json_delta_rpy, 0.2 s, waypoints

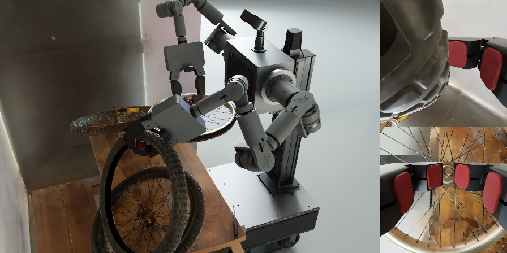R 316 -27 313, 0 40 -92, 100 0 0, 3. L 688 322 408, 75 -35 -57, 59 -4 80, 1. Camera 866 1477 1285, -28 -78 -56, -94 34 0

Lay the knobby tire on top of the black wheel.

{"right": {"position": {"x": -2.5, "y": 16.6, "z": -13.8}, "rotation": {"roll": 0.0, "pitch": 0.1, "yaw": -0.3}, "grip": 0.00}, "left": {"position": {"x": -19.0, "y": -0.1, "z": -14.8}, "rotation": {"roll": -0.1, "pitch": 3.5, "yaw": -0.4}, "grip": 0.00}}
